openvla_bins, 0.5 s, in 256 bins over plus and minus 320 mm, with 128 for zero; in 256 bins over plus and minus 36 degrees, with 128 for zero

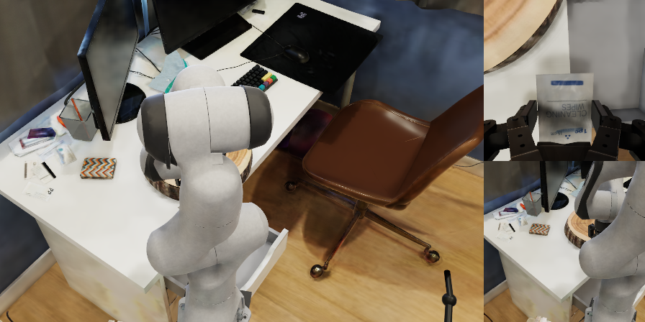R -131 110 1484, -4 71 70, 79 45 -42, 53. Camera 1304, 0 -65 -76

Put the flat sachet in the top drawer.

156 131 128 118 152 161 41
